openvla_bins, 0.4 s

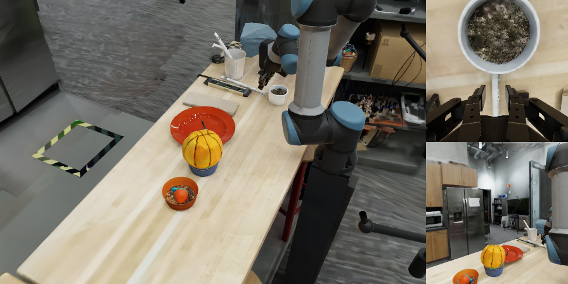R 220 -253 1728, -25 57 78, -58 56 -60, 30. Camera 1051, 0 -73 -68

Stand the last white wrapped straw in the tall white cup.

124 137 140 128 129 129 91
